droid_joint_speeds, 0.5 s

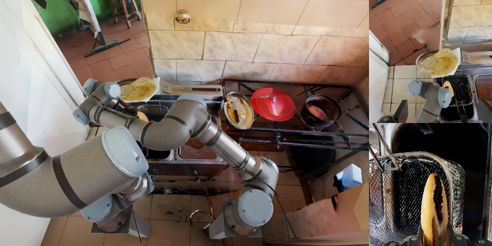R joints -26 -149 -41 -108 76 -115, 498 264 919, 2 -51 -86, -3 86 -51, 29. L joints -56 -79 -49 -117 74 33, 413 324 1571, 48 -1 -88, -3 -100 -1, 87. Camera -145 -25 1835, 56 0 -83, 2 -100 1

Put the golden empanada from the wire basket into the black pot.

[0.03, -0.03, 0.31, -0.28, 0.01, 0.02, 0.68, 0.00, 0.00, 0.00, 0.00, 0.00, 0.00, 0.01]
